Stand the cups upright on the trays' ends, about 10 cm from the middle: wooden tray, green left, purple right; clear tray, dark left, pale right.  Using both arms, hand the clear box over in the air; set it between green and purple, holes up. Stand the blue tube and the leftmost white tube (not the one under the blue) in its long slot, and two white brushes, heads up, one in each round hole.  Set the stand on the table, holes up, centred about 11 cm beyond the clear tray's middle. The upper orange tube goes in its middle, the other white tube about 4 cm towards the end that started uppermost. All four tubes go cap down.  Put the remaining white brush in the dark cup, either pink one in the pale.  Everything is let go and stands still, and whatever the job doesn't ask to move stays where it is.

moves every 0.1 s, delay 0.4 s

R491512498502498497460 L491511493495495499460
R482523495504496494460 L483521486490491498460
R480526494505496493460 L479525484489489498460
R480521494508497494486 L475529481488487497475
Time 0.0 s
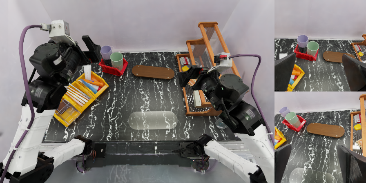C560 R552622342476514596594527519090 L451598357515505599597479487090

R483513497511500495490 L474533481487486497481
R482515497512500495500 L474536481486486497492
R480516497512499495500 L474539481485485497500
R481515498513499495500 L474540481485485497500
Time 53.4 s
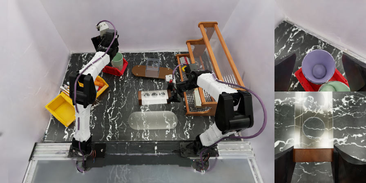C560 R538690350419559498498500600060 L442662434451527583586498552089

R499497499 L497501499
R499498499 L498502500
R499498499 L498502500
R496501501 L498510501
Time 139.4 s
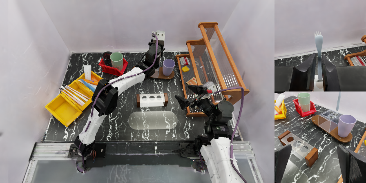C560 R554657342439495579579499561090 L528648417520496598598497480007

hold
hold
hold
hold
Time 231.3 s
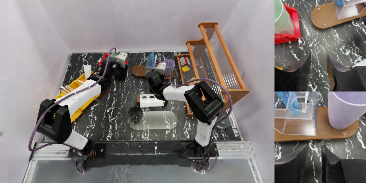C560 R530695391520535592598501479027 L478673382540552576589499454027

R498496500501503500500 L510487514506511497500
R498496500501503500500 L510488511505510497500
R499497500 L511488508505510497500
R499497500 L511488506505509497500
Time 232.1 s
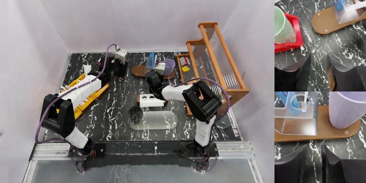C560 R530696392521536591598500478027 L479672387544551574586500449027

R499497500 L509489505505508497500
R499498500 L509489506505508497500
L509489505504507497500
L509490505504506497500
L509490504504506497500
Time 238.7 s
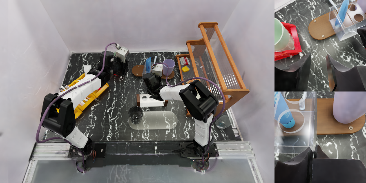C560 R528700390521539590598496479004 L481669388551546573582500443027

R502476487506504504497
R503477490507504504497
R504477493507504504497
R504478495507505504497
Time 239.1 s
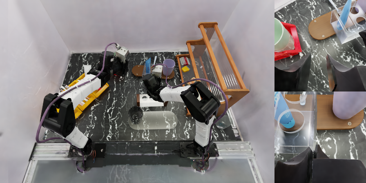C560 R527700387521540589598495479004 L481669388551546573582500443027

R504478496507505504497
R504477496508505504497
R503477497508504504497
R503477497508504504497
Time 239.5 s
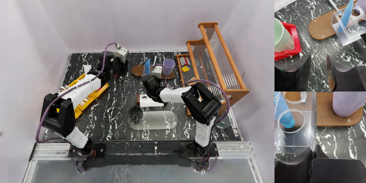C560 R527700385521540589598495480004 L481669388551546573582500443027

R503477497507504504497
R503477497507504504497
R503477497507504504497
R503477497508504504497
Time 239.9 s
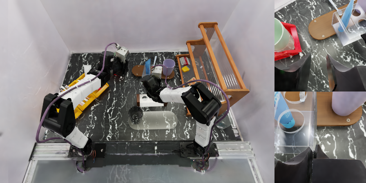C560 R527700385521540589598495479004 L481669388551546573582500443027

R503477497508504504497
R503479498507503504497
R502482499506503504497
R502485499506503504497
R502485499506503504497
R502485499506503504497
R502485499506503504497
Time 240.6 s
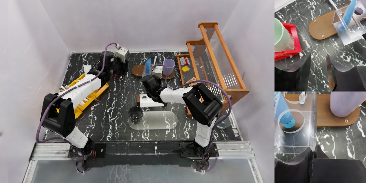C560 R527698385522539590598495478004 L481669388551546573582500443027

R502485499506503504497
R501485499505502504497
R499487501505501504497
R498491502503501503497
R498497501
hold
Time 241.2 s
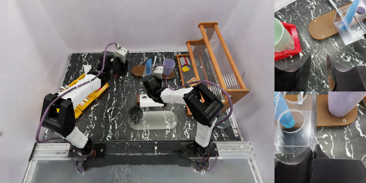C560 R528695384523537590597497476004 L481669388551546573582500443027

R498501500
R498501501
hold
R503495490
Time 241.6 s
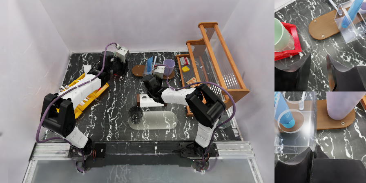C560 R528694384523535591597500475004 L481669388551546573582500443027

R508490479
R513485470499501499497
R516481467
R522485470499502498497
R529493470497503497497
R532502476496503495497 L512508506499498500504
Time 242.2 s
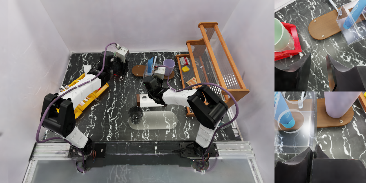C560 R530690378522535591597501476004 L481669388551546573582500443027

R531505482495502495497 L523515512499496500500
R529506487495502496497 L533522517499494500500
R530507490495502496497 L539525516499492500500
R532508493496502496497 L539522516499491499500
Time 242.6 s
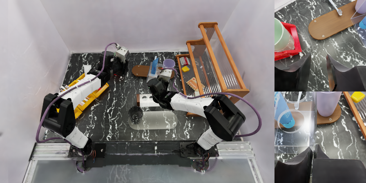C560 R536684371523533591597503474004 L481670388551546573582500443027

R532509494495501496497 L536517519500489498500
R530510494495499496497 L534515521501489497500
R527507495495498497497 L534517521501488497500
R524507496496497497497 L535518518500489498500
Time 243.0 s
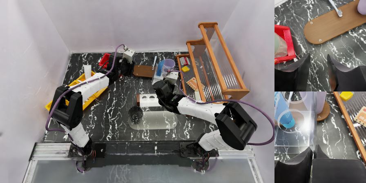C560 R545682367527533590595503470004 L493680394546550573584501446030

R523506497496497497497 L536519517499489498500
R522507497496497497497 L536519517499489498500
R518507499496497498497 L529517514499490498500
R513506500496496499497 L525518511498490499494
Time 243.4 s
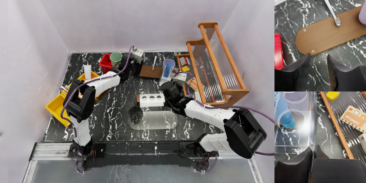C560 R555682364531533589594501467004 L504686401541549577588501452030

R508507501496496499497 L520518507498491499494
R505508501496495499497 L519516506498491500495
R502509501496495498497 L512514501497493500500
R500508502496495498497 L510514499497494501500
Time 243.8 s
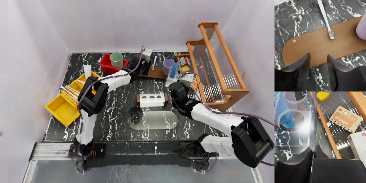C560 R562682363533533589594500465004 L513691406537548580591501457029

R498507503497496499497 L508513498496495501500
R497507504497496499497 L509512499497495501500
R497506504497496499497 L509513497497496501500
R497507504497496499497 L508514495496496501500
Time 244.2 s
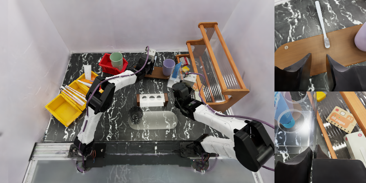C560 R564682362532534588594499466004 L518693409534547582592500462025

R497506504497496499497 L508514495496496501500
R498506504498497500497 L508512496496496501500
R498506504498497500497 L508512496497496501500
R498506504498497500497 L505511495497497501500
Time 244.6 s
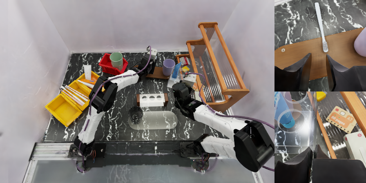C560 R564682362532534588594499466004 L521695411532547582593500464025

R498506504498497500497 L503511493497497501500
R498507504497497500497 L502509493497497501500
R497506503498497499497 L502508493497498501500
R497506502498497499497 L502508493497498501500
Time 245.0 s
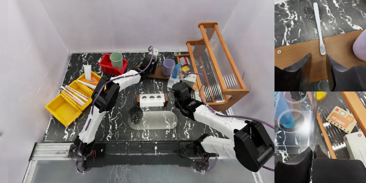C560 R564682362532534589594499467004 L523696412531547583594500466025

R497506502498497499497 L502508492497498501500
R497506502498498499497 L502508492497498502500
R497505502498498499497 L502508492497498501500
R498505502 L502508493497498501500
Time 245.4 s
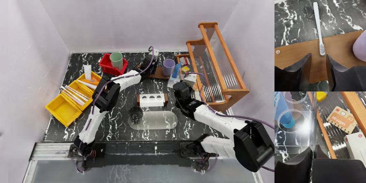C560 R564682363531534589594500467004 L523696412530547583594500466025

R498505502 L502508493497498501500
R498505502498498499497 L502508493497498501500
R498505502498498499497 L502508493497498501500
R498505502 L502508492497498501500
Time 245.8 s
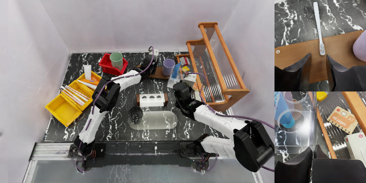C560 R563683363530534589595500468004 L523696412530547583594500466025

R498505501 L502508492497498501500
R498505501 L502507493497499501500
R499505501 L501507494497499501500
R499505501 L500506495498499501500
R499505501 L500506496
R499505501 L501505496
R499505501 L501506496
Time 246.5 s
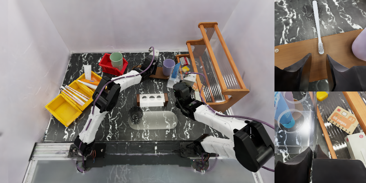C560 R563683363529535589595499469004 L523697412530548583594500467025

R499505501 L501506496
R499504501 L501505496
L501505496
L501505496
L501505496
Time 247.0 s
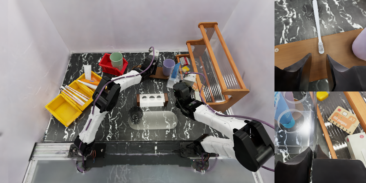C560 R563683363529535589595499469004 L523697412529548583594500467025

L501505496
L503509501
L505513505
L505513506
L504513506
L502510505
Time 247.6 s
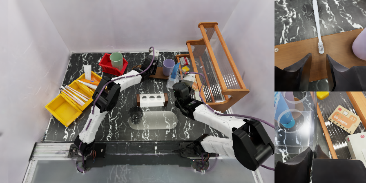C560 R563684363529536589595498470004 L523697412529548583594500467025

L502507506
L501506506
L500507506
L500508506
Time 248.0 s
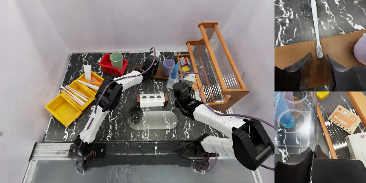C560 R563684363529536589595498470004 L525701414529548582594500467025

L500508505
L499507503
L498506501
L497504500
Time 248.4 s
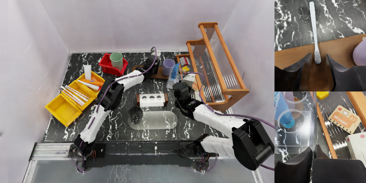C560 R563684363529536589595498470004 L527702417530548583594500467025

L497503500
L497503500
L497503500
L497504500
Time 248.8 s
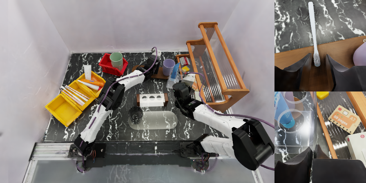C560 R563684363529536589595498470004 L527703417529548583594500467025

L497504500
L497503500
L497503500
L497504500
L497504500
L497503500
L497504500
L497504500
L497503500
L497503500
L497504500
L497503500
L497503500
L497503500
L497503500
L497504500
L497503500
L497503500
L497503500
L498503500
L498505500
L498507501
L498507501
L498506501
L498503501499499500476
L498502501499499500476
L498502501499499500485
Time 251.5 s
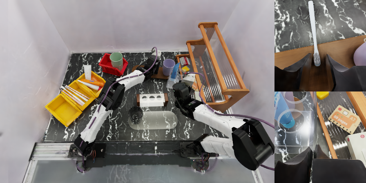C560 R563684363529536589595498470004 L527704417529549582594500467025

L498502500499499500490
L497502500499499500490
L497502500499499500490
L497502500
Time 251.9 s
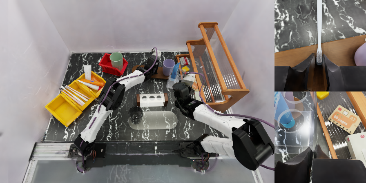C560 R563684363529536589595498470004 L527704417529549582594500467011

L497502500
L497495499
L497487498
L497480497
L496473496
L496464494
L495456493
L493445490
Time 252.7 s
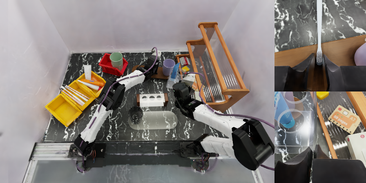C560 R563684363529536589595498470004 L527704417529550582594500467011

L492436488503500498490
L491431486504500497490
L489432484504500497490
L488443483503500498490
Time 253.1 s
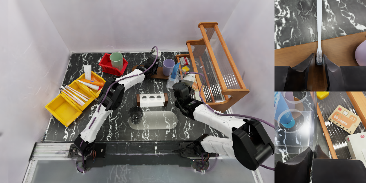C560 R563684363529536589595498470004 L526702415527554580594501467011

L488453483
L490465485
L491472486
L493479488
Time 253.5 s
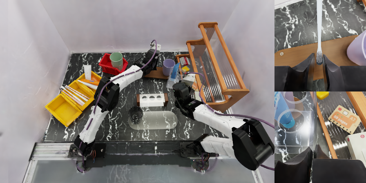C560 R563684363529536589595498470004 L524685413529550582594500467011

L495482490
L496483492
L497482493
L497481494
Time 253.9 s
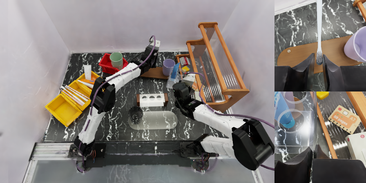C560 R563684363529536589595498470004 L522679410529550582594500467011

L498481494
L498481494
L498481494
L498481494
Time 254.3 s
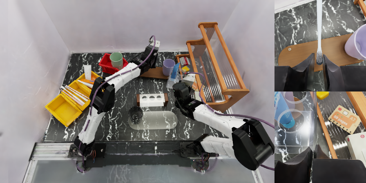C560 R563684363529536589595498470004 L522680410528551581594500467011

L498481495
L498481494
L498480494
L498480494
L498481494
L498481494
L498481494
L498480495
L498480495
L498481496
L499484496
L499487496
L499488497
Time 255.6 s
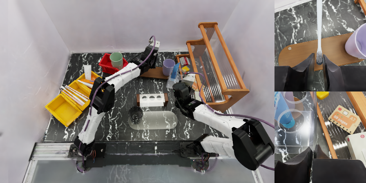C560 R563684363529536589595498470004 L521679409528551581594500467011

L498488497
L498488497
L499488497
L494483483498498497490
L489477470495497495490
L484472459492496494490
L488469465494497494490
L491470463494497493490
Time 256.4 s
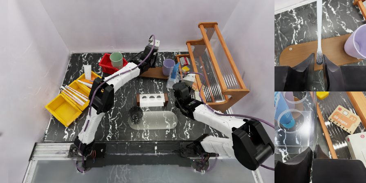C560 R563684363529536589595498470004 L521678409528551581594500467011

L491479459491497493490
L488488452488497494490
L490490460489498495490
L491486459490498494490
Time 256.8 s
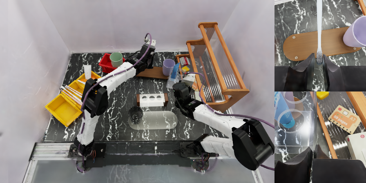C560 R563684363529536589595498470004 L516669399527554579596492472011

L490485457489498493490
L488487451487498493490
L491489458489499494490
L491488457489498494490
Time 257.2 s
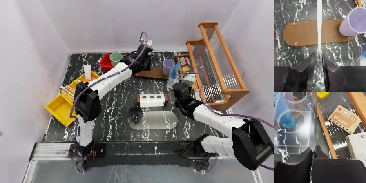C560 R563684363529536589595498470004 L512665390527559576596486477011

L490490455488498494490
L487492450486498494490
L490494457488499495490
L489492457488498495490
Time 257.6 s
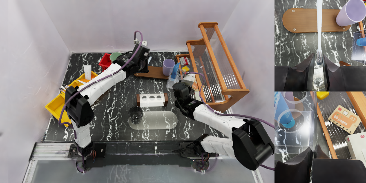C560 R563684363529536589595498470004 L508660380529563572596477482011

L489493455488498494490
L487496449486498494490
L489497456488498496490
R492498501 L489494456488498495490
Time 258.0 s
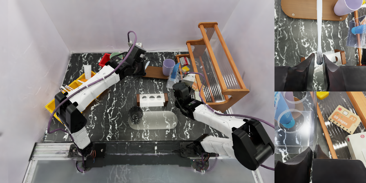C560 R563684363529536589595498470004 L504655368531568566594469488011

R483496502 L488496455487498495490
R475493503500499500497 L486498450485498495490
R477491502 L488499457487498496490
R477490502501500501497 L488498456487498495490
